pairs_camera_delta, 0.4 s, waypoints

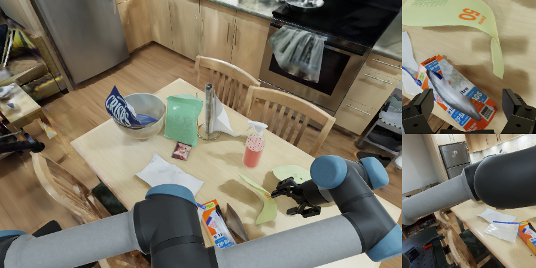R 265 226 784, -54 46 70, 68 73 4, 68. Camera 917, 0 -66 -75

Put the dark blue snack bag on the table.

position x=-104 y=-94 z=-30 rotation rx=-13.6 ry=+13.7 rz=+14.9 grip=-1
